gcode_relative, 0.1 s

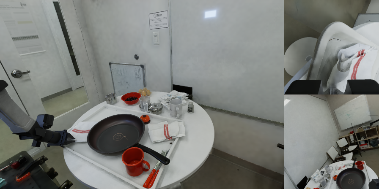R 376 189 24, 56 28 -78, 69 36 62, 8. Camera 138 -528 550, 71 56 -43, 57 -81 -12

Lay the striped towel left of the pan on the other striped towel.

G91 G1 X0.0 Y1.3 Z6.7 A0.2 B-0.1 C-0.7 S0.0
